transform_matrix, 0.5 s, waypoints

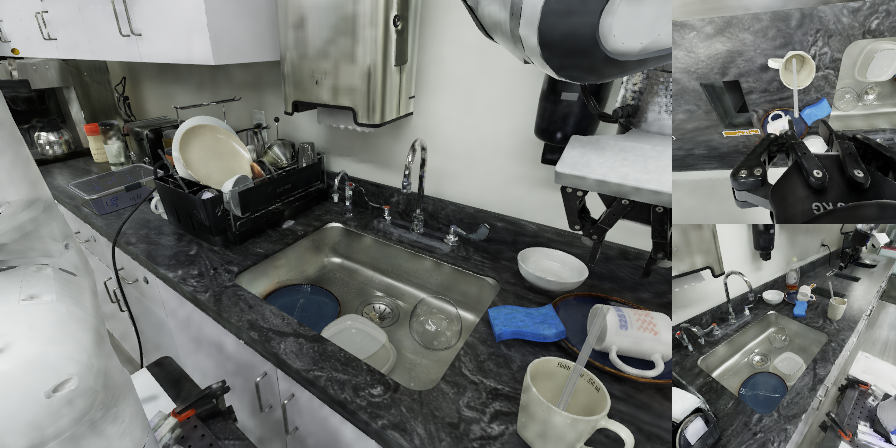R 451 -391 284, 27 -2 -96, 5 100 0, 43. Camera 1 -376 507, 66 59 -46, 66 -75 -2
matrix: -0.961 0.053 0.270 0.451 0.051 0.999 -0.016 -0.391 -0.270 -0.001 -0.963 0.284; gripper: 0.043

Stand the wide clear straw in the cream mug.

matrix: -0.962 0.053 0.267 0.453 0.051 0.999 -0.017 -0.393 -0.267 -0.003 -0.964 0.282; gripper: 0.042
